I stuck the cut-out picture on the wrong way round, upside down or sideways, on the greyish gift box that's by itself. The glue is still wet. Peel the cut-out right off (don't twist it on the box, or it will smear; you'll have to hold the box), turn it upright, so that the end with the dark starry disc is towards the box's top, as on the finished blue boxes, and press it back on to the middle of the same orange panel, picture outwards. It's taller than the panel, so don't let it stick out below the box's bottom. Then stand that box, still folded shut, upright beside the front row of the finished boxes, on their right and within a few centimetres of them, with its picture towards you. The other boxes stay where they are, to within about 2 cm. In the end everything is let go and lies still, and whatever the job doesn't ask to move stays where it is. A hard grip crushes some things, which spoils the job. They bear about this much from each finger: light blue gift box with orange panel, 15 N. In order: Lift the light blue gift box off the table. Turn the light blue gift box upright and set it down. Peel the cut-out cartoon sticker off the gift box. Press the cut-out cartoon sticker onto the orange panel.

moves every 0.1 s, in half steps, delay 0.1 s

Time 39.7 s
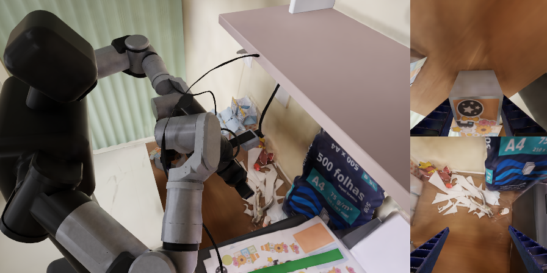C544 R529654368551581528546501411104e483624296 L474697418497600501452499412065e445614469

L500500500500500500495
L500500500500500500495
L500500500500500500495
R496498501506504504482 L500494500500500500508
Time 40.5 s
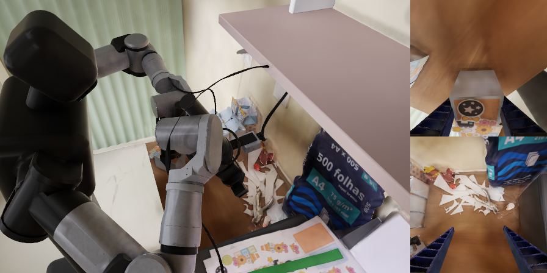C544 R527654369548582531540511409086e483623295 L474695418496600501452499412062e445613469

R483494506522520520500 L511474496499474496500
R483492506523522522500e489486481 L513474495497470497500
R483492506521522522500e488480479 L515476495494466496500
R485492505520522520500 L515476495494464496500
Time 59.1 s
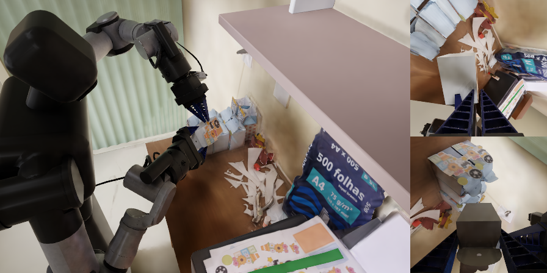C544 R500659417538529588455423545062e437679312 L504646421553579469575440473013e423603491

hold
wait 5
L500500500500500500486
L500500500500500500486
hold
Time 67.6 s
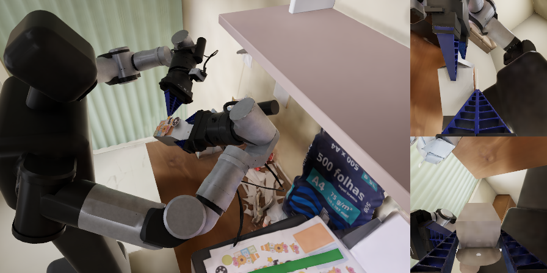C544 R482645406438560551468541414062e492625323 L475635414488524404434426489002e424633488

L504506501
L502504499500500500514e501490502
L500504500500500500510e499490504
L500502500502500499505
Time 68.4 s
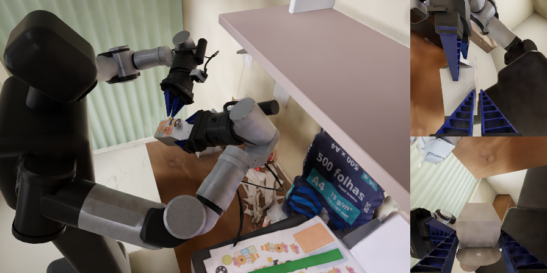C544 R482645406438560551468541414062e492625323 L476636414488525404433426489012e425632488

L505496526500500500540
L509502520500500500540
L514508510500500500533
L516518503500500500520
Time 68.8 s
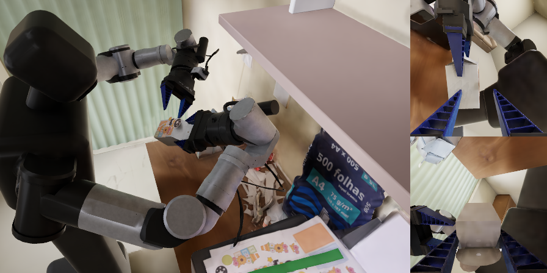C544 R482645406438560551468541414062e492625323 L477636417488525404433426489057e425631488

L518520502500500500508
L517522500
L514522497e511492494
L499524479e497498503
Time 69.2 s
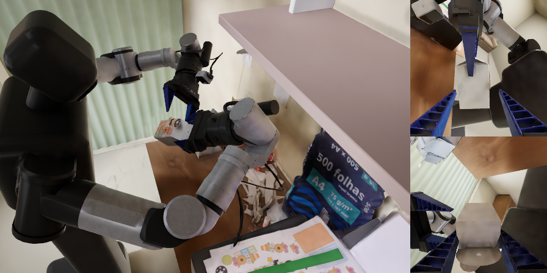C544 R482645406438560551468541414062e492625323 L480640418488525404433426489077e428632486

L485526465
L476524458
L477524459
L485516476500502500495
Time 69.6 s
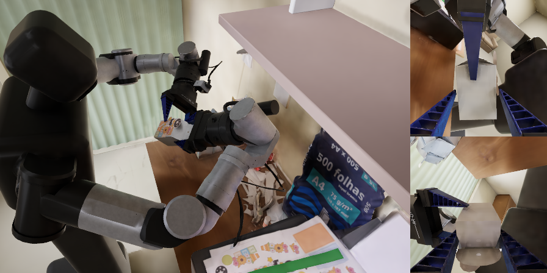C544 R482645406438560551468541414062e492625323 L478645411489525404433426489077e426634487

L493506492500502500495
L499500498500500500495
L499500498500500500495
L500502500500500500495
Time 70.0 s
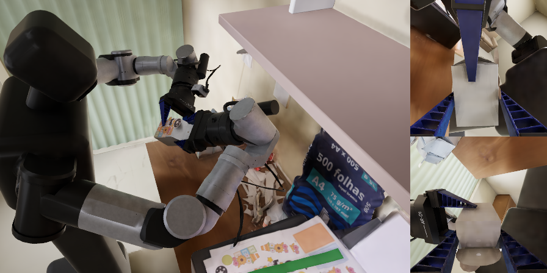C544 R482645406438560551468541414062e492625323 L477646409488525404433426489071e425635487

L500502500500500500495
L500500500500500500495
L500500500500500500495
L500500500500500500495
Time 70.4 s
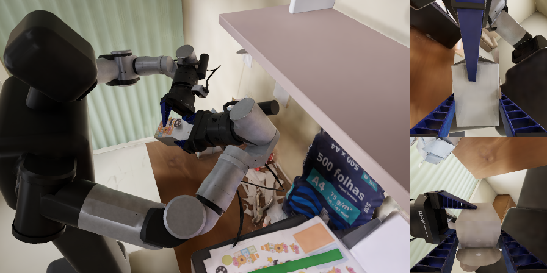C544 R483645406438560551468541414062e492625323 L477647409488525404433426489065e425635487

L500500500500500500495
L500500500500500500495
L500500500500500500515
L500500500500500500516
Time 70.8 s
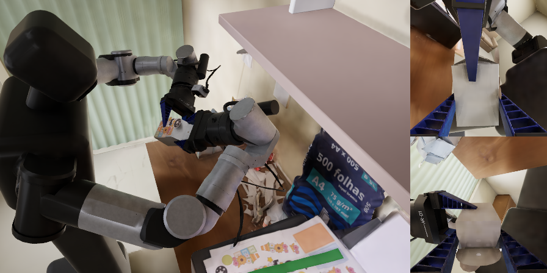C544 R483645406438560551468541414062e492625323 L477647409488525404433426489067e425635487

L500500500500500500510
hold
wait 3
L500496511
L502494523
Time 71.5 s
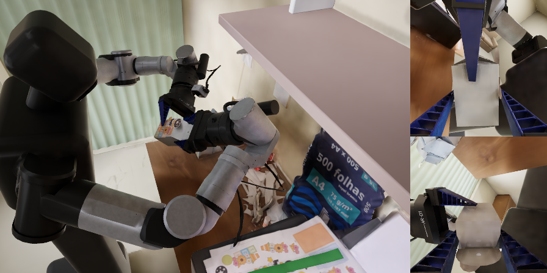C544 R483645406438560551468541414062e492625323 L477647409488525404433426489079e425635487

L507488538
L509484550
L507480555
L504478554504496499500
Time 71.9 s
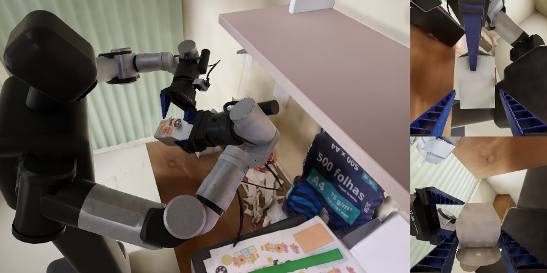C544 R483645406438560551468541414062e492625323 L477645417487525404433426490079e425632488

L492464554512492493500
L478448557519490489500
L469440556523490487500
L468440554525490487500
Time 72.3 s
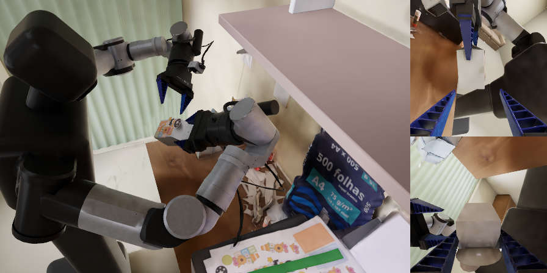C544 R483645406438560551468541414062e492625323 L476638427493533406432430480079e420626493

L481464530514494491500e465452521
L494486506e486478507
hold
hold
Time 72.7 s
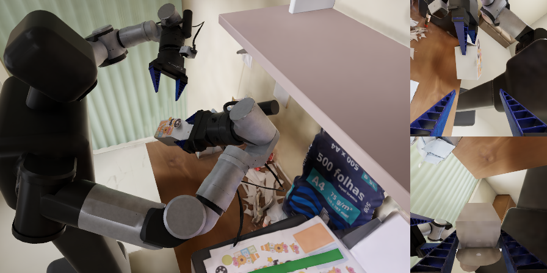C544 R482645406438560551468541414062e492625323 L472631434500543410429436470079e413617497

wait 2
R503506501501500496500
R505510502499498492500
R510516505496496484500
R515520507496494478500e506468504
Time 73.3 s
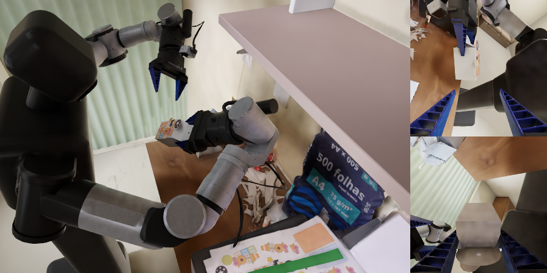C544 R483646406441563551470542414062e492624323 L472631434500543410429436470079e413617497

R513520508496494478500e505466502
R515522505494494479500
R515522505494494479500
R513520508495494481500
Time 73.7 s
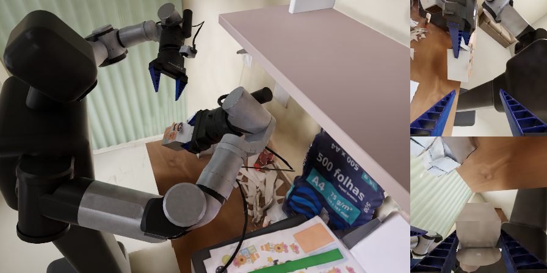C544 R486651407449573546481543412062e493619325 L472631434500543410429436470079e413617497

R513520508495494481500
R514522510493494481500e502472512
R514520510493492481500e502470512
R517520507493494481500
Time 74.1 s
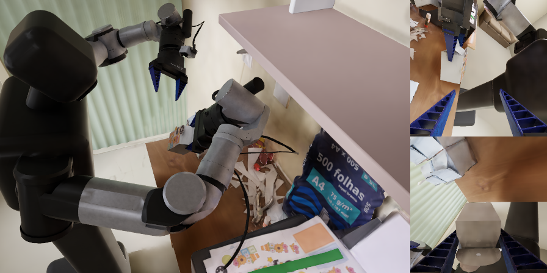C544 R489655409458581541491541409062e493615327 L472631434500543410429436470079e413617497

R517522507494494483500
R515522507494494483500
R515520507494494483500
R514520510494492483500
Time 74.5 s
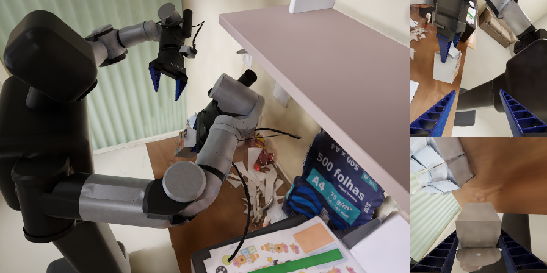C544 R493659410467588535500537407062e493613331 L472631434500543410429436470079e413617497

R514520510494492483500
R516520509494494483500e498478518
R515520507493494486500e498476518
R517520505493494486500
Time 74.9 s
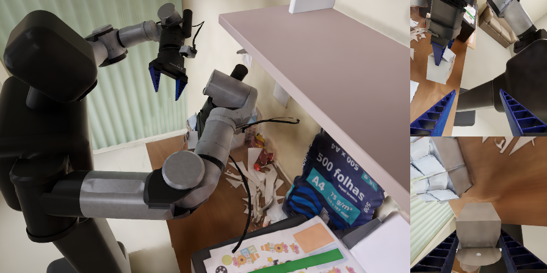C544 R496664412476592529509532406062e493610334 L472631434500543410429436470079e413617497

R518520508493494486500
R516520509493492486500
R516520509493492486500
R517520507491494486500
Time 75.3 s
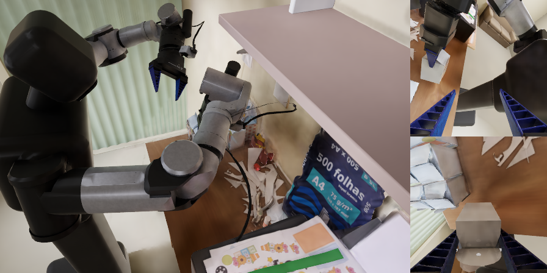C544 R498667413483596524516527405062e492608338 L472631434500543410429436470079e413617497

R517518507491494486500
R515518507491494486500
R515520507491494486500
R515520507491492488500
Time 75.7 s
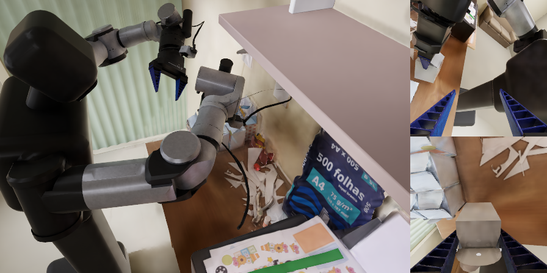C544 R502671415492598517523519405062e491608344 L472631434500543410429436470079e413617497

R517520507491494488500
R517518507491494488500
R510510505495496493500e495488515
R510510503495498493500e496488512
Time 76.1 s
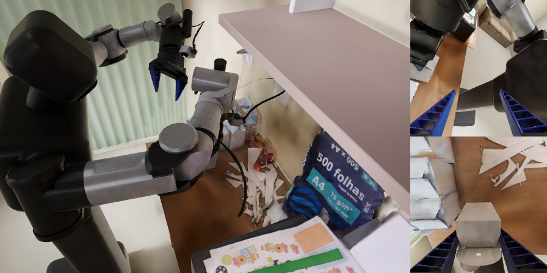C544 R505676416500599511530510405062e490607350 L472631434500543410429436470079e413617497

R516512503495496491500
R513514506495494491500
R513512506495496491500
R508510505496498495500
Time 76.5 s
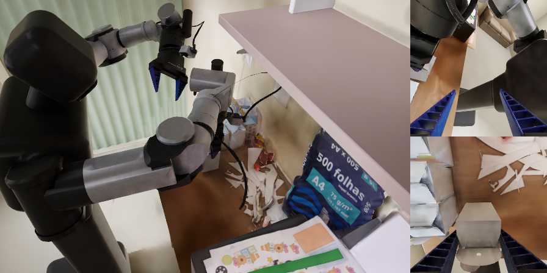C544 R507678417504600507533506406062e489606352 L472631434500543410429436470079e413617497

R508508505497498497500
R510508505496498495500
R505506502
R503506503
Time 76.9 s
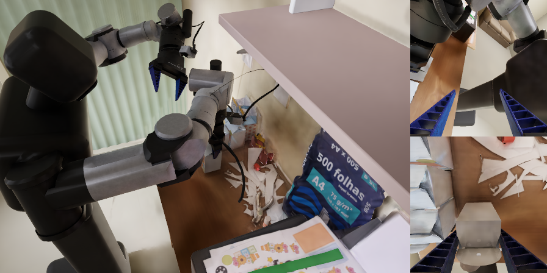C544 R508680418507600505534502406062e488607356 L472631434500543410429436470079e413617497

R506508504
R504508505
R504508505
R503506503
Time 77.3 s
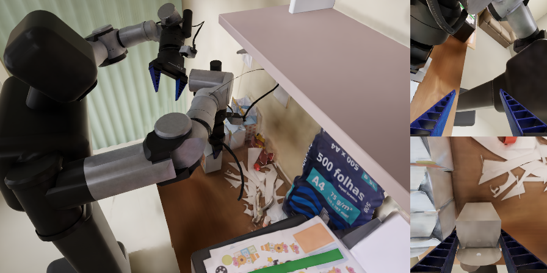C544 R509681419508600504535501406062e487607357 L472631434500543410429436470079e413617497

R503508503
R503508503
R503506503
R503508503
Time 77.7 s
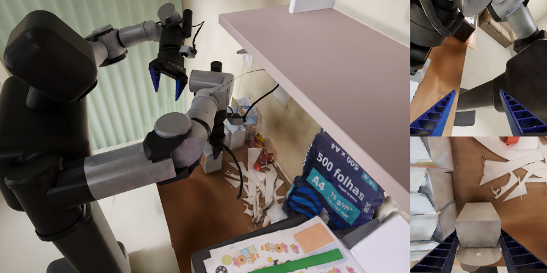C544 R509682419508600504535501406062e487608358 L472631434500543410429436470079e413617497

R503510503
R503508501
R503506501
R503508501
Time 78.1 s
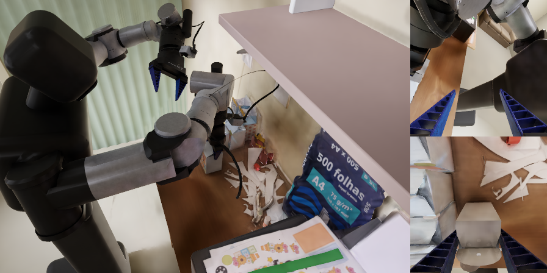C544 R509683420508600504535501406062e487609359 L472631434500543410429436470079e413617497

R503508501
R503508501
R501510502
R501508502
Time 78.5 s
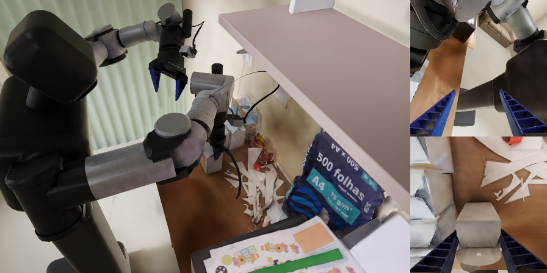C544 R510684420508600504535501406062e487609359 L472631434500543410429436470079e413617497

R502504499
hold
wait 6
R500504500500500500514
R500504500500500500508
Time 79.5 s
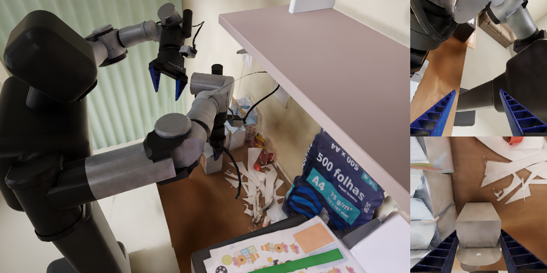C544 R510685420508600504535501406064e487610359 L472631434500543410429436470079e413617497

hold
hold
hold
hold
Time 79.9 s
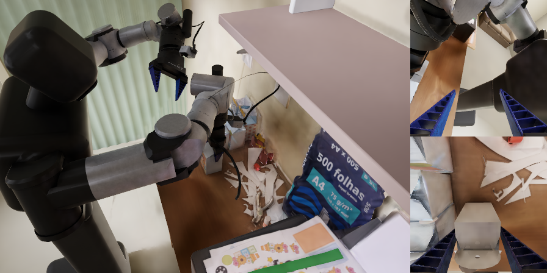C544 R510685420508600504535501406070e487609359 L472631434500543410429436470079e413617497

hold
R499478498
R499456496
R497428497
R493414498
R484412480
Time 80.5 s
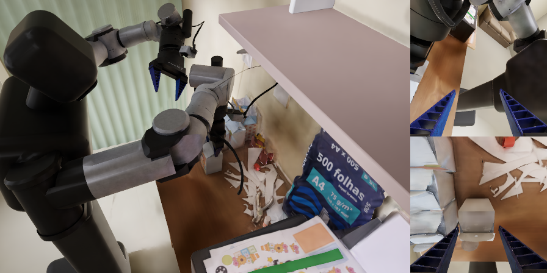C544 R509675419508600504535501406070e487605358 L472631434500543410429436470079e413617497

R473418461
R482452473
R492484495
hold
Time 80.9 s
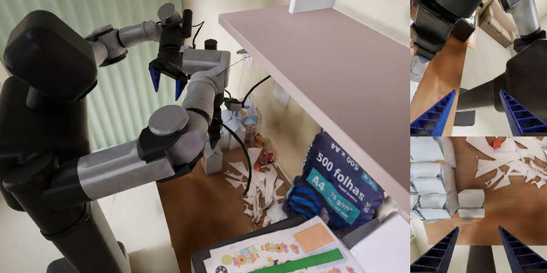C544 R506663414508600504535501406070e488598352 L472631434500543410429436470079e413617497

hold
hold
hold
hold
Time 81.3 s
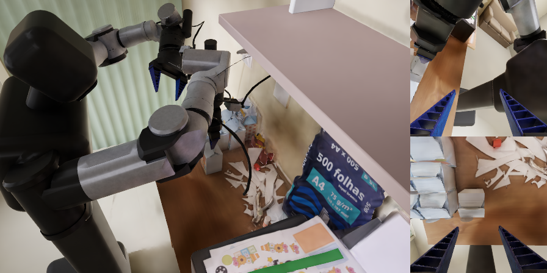C544 R506663414508600504535501406070e488598352 L472631434500543410429436470079e413617497

hold
hold
hold
hold
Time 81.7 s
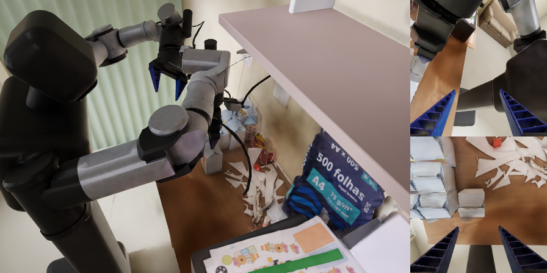C544 R506663414508600504535501406070e488598352 L472631434500543410429436470079e413617497

hold
hold
hold
hold
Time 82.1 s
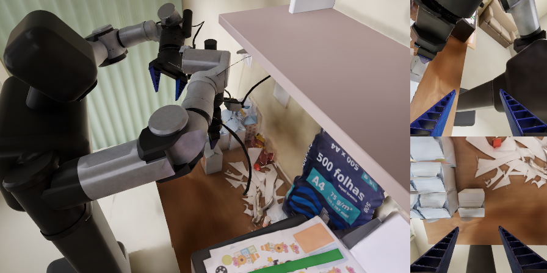C544 R506663414508600504535501406070e488598352 L472631434500543410429436470079e413617497

done
